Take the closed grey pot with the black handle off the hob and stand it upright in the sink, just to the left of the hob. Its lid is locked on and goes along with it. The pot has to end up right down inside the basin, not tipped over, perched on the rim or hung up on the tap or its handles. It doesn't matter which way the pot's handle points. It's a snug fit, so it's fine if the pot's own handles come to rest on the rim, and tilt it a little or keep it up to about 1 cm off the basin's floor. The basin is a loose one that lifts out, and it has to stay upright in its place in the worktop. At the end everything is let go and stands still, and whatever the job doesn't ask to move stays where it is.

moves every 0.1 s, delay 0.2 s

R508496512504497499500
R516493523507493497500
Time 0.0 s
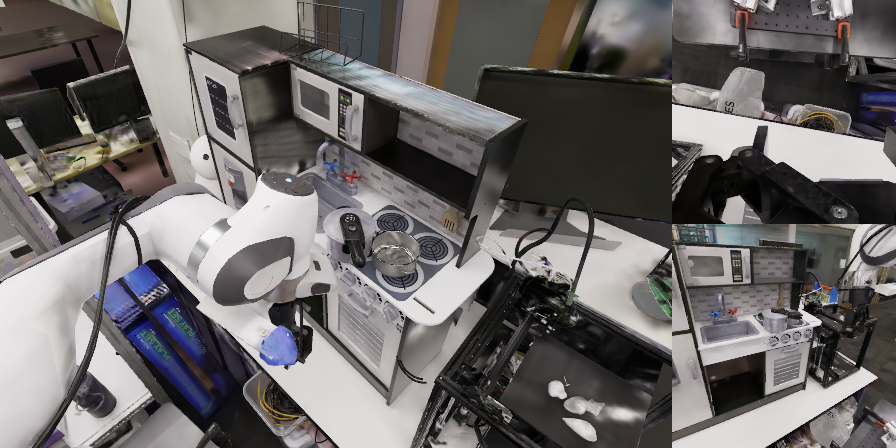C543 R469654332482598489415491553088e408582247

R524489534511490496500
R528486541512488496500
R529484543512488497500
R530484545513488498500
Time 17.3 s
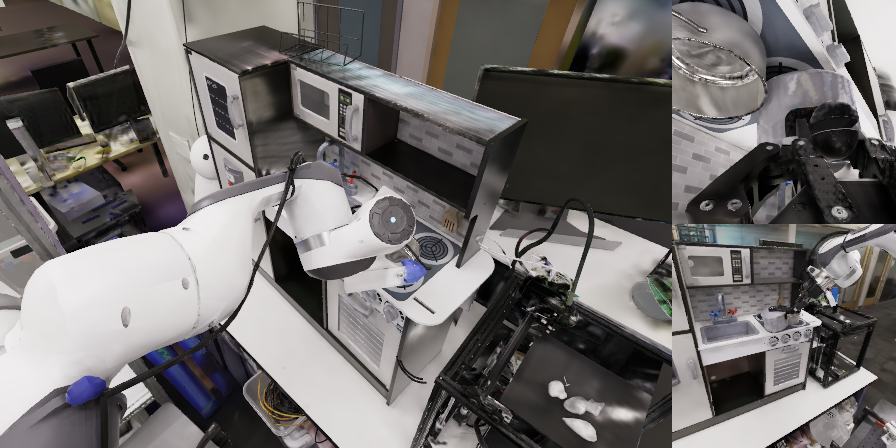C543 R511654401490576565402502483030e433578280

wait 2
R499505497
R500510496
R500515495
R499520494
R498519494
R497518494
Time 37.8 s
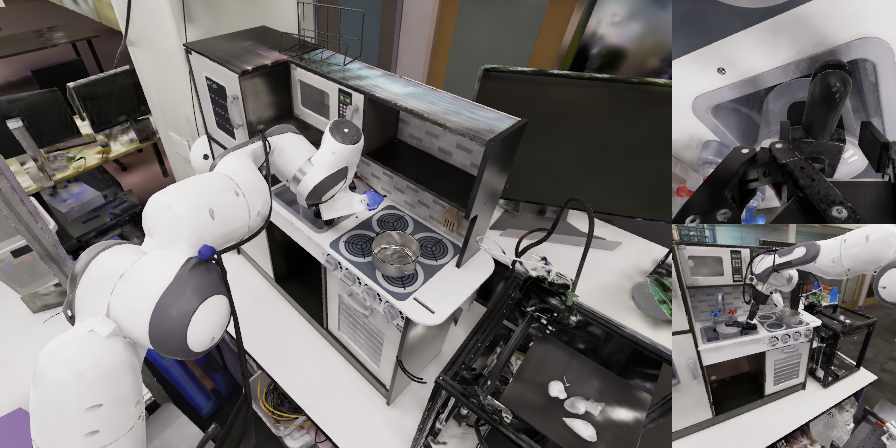C543 R494667449486589543406502466062e442595320

R503487483498501501508
R502498488
R502505492497502500500
R501507493497502500500
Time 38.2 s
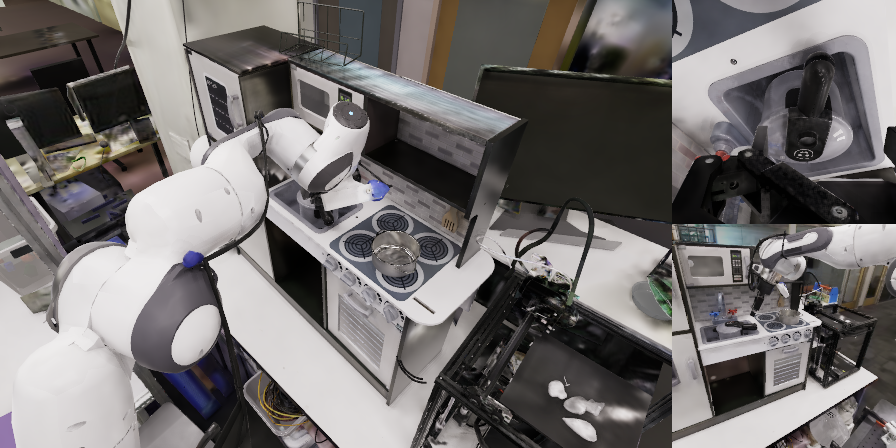C543 R495657445486589543406501466088e441592316

R501507494
R501506494
R501505495
R500504496
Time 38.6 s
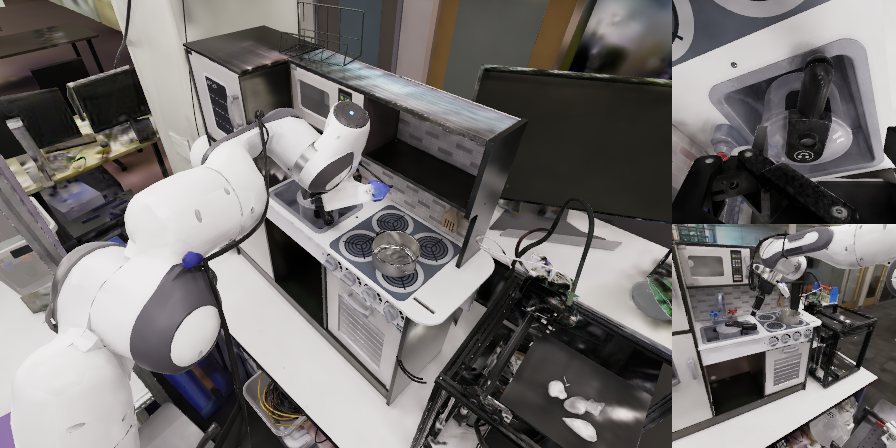C543 R495657444486589543406501466088e442592315

R500502497
R499501498
hold
hold
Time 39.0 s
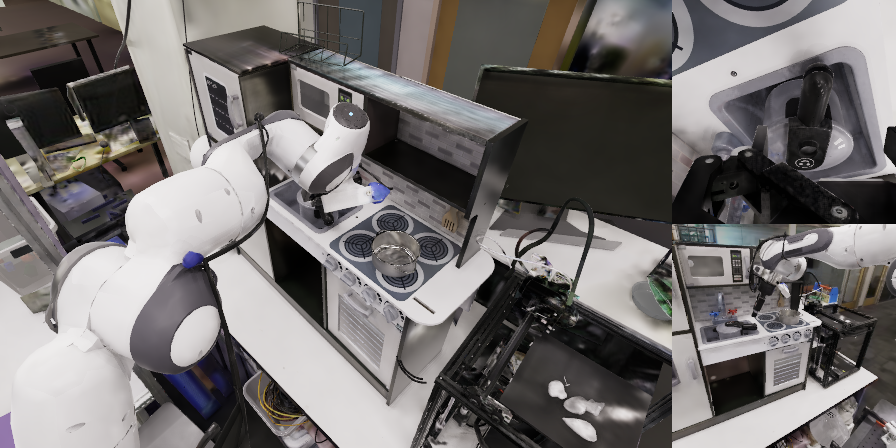C543 R496659443486590541405501467088e441592315

R499498499
hold
hold
hold
hold
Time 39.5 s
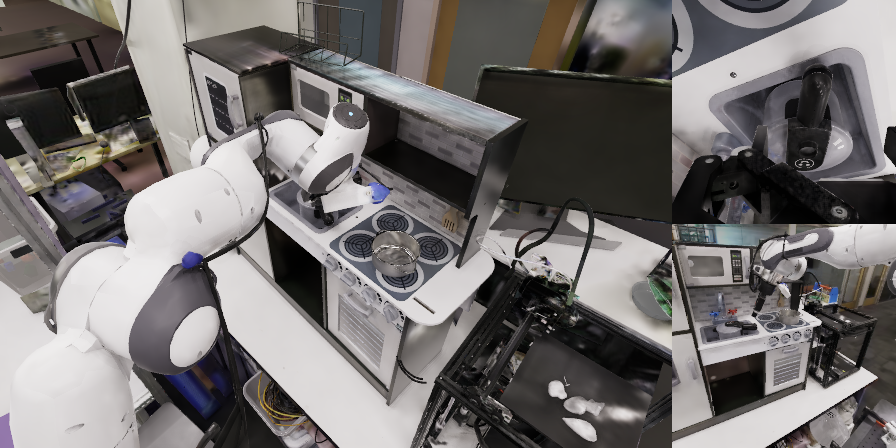C543 R495659443486590541405501467088e441591315

hold
hold
hold
hold
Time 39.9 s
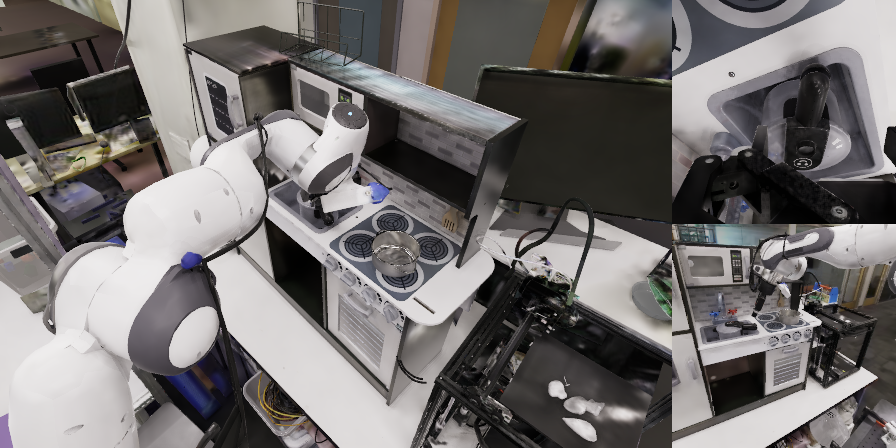C543 R495659443486590541405500467088e441591315

hold
hold
hold
hold
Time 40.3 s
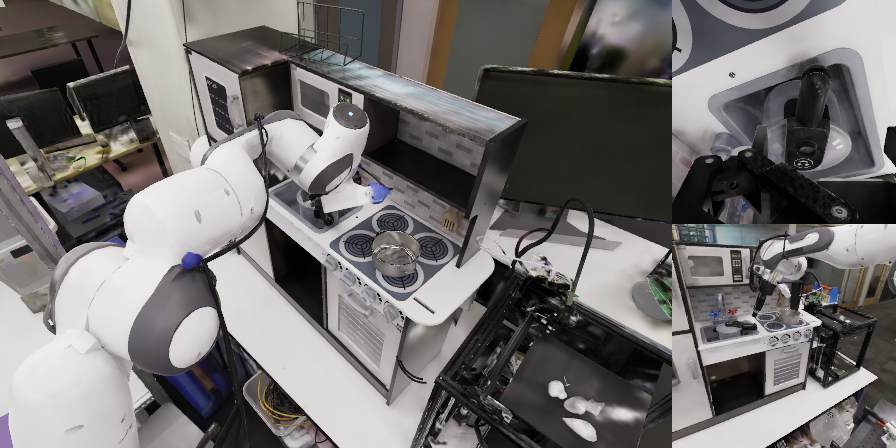C543 R495659443486590541405500467088e441591315

hold
hold
hold
hold
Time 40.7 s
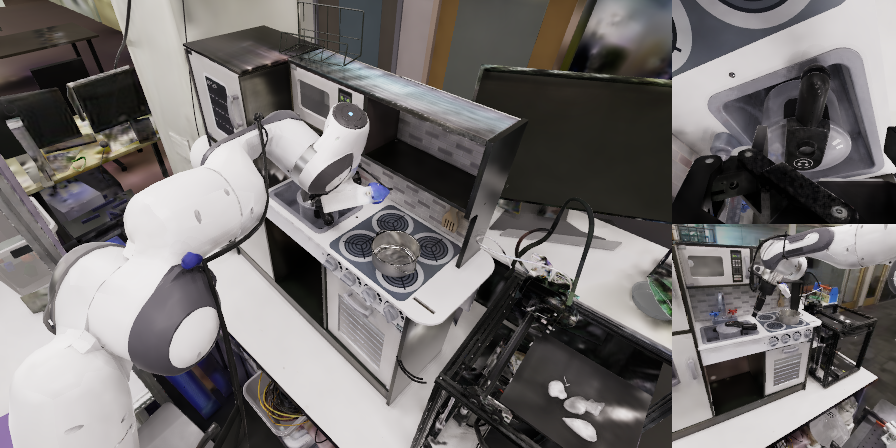C543 R495659443486590541405500467088e441591315

done
